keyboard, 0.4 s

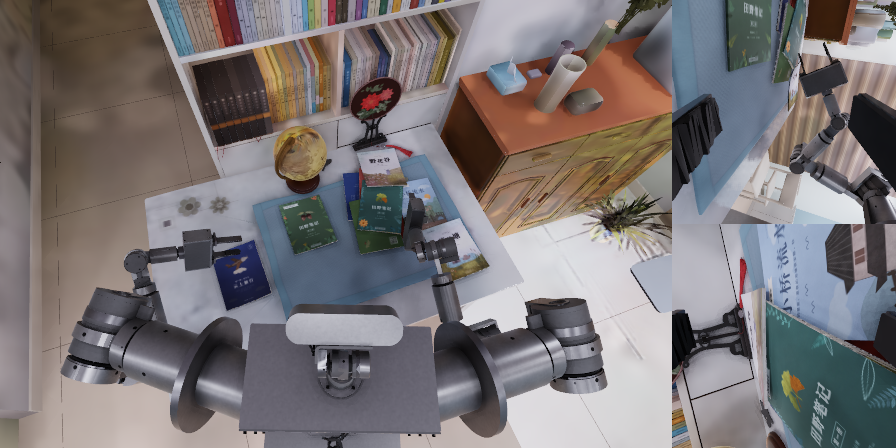R 304 1263 741, 6 52 85, -4 86 -52, 95. L -302 1198 549, 92 28 29, 24 -95 19, 68. Camera 1358, 2 88 47, 100 -2 0

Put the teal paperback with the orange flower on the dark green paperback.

R> a13 w2 L> x1
